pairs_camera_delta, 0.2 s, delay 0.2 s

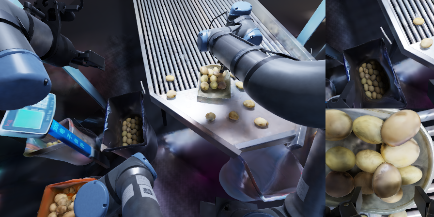R 324 -233 847, 7 49 87, 1 -87 49, 66. L -229 -132 480, 16 3 99, 98 10 -16, 87. Camera 755, -7 -49 -87

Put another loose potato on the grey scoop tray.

R: position x=-1 y=-5 z=-6 rotation rx=+0.4 ry=-1.5 rz=-2.6 grip=-1
